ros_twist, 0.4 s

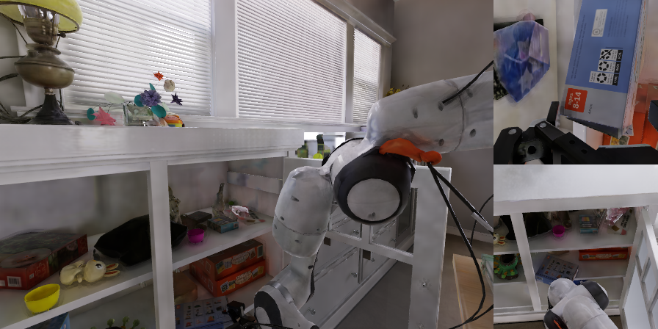R 685 7 -636, 89 -15 -43, 42 -8 90, 87. Camera 210 538 -28, 59 -80 -11, -81 -59 -1

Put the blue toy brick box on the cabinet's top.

twist: {linear: {x: 0.016, y: -0.002, z: -0.009}, angular: {x: 0.00, y: 0.00, z: 0.00}}
gripper: {position: 0.088}
